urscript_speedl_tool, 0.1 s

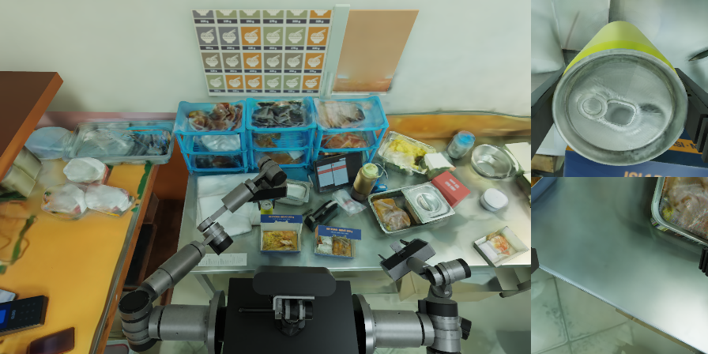R 460 1114 414, 2 83 56, 82 -33 46, 92. L -13 1135 609, 1 100 -1, 99 0 14, 53. Camera 1284, -1 83 56, 100 1 0

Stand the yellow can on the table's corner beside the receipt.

speedl(in_tool([0.000, 0.000, 0.000, 0.00, 0.00, 0.00]), a=5) # right
rq_move(0) # right
speedl(in_tool([0.058, -0.029, -0.113, 0.02, -0.03, 0.00]), a=5) # left
rq_move(222) # left
